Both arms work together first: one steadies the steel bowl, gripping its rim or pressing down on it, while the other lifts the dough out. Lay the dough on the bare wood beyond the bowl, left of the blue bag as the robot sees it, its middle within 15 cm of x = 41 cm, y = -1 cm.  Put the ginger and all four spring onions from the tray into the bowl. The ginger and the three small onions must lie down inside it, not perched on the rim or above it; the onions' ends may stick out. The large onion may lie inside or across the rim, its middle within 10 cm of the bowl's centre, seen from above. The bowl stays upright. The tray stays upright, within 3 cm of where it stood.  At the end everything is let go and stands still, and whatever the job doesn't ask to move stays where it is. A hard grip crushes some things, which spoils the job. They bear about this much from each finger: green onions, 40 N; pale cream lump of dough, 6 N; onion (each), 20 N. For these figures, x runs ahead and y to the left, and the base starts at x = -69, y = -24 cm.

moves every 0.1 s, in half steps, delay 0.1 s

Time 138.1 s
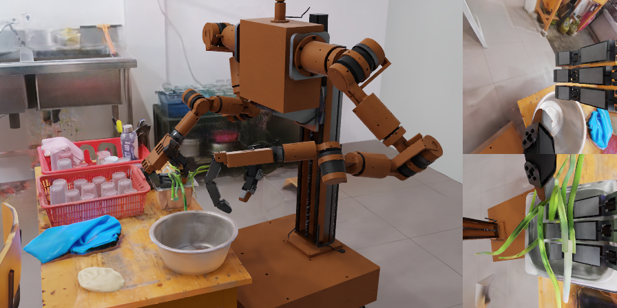C520 R455700725579561502549437440012e522649802 L505662603520597485436501423043e630648634 E500545

L469506510499504502500
L438510520497506505500
L421510537495512509500
L411512550492516509500
L429512570494518510500e441532538
L450508582493520512500e460530558
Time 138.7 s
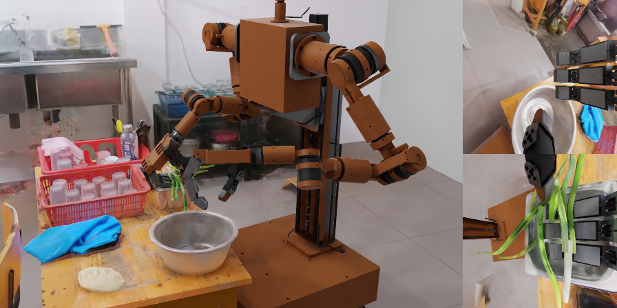C520 R455700725579561502549437440012e521649802 L485664613510596476428490431043e618653637 E500545

L463510601493526517500
L466510615491532520500
L467508629490538522500
L469510634487540523500
L473510639488542525500
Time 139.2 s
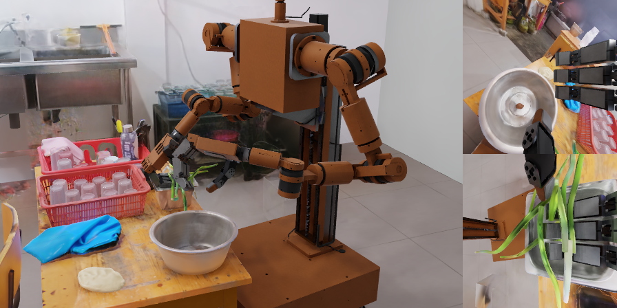C520 R455700726579561502549437440012e522649802 L476668645483592465414469459043e610658652 E500545

L474510637485542526500e465510549
L491512645486542524500e473506542
L506512651485544526500
L525514657485546526500
L538518658483546525500
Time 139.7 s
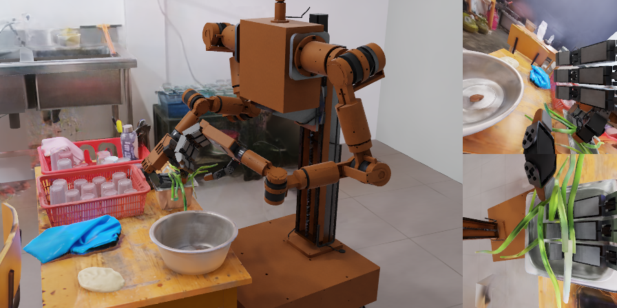C520 R455700726579561502549437440012e522649802 L475670679450579465416446497043e605659661 E500545

L540518647484540523500
L538520635486534520500
L539522621487532518500
L542524616488530516500
L536528606490526513500e487500531
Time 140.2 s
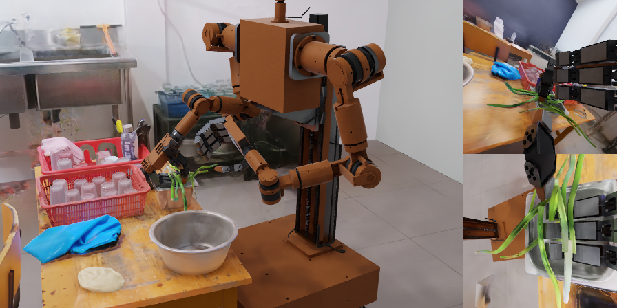C520 R455700726579561502549437440012e522649802 L486676719424561478436432534043e602659666 E500545

L528528597491522511500e485500535
L506528586496512507500
L486532573498504503500
L472534569499502502496
L463538569
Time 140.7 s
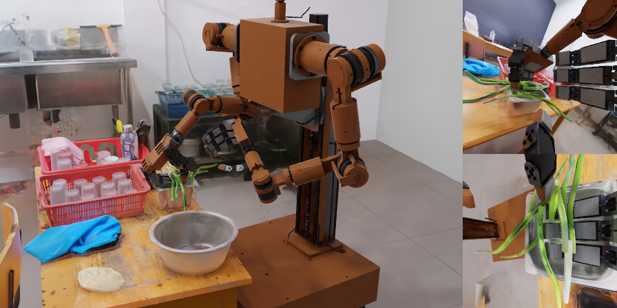C520 R455700725579561502549437440012e522649802 L487683740418555484444429543040e597658674 E500545

L459536564
L458534557
L468524539
L478516526
L489506512
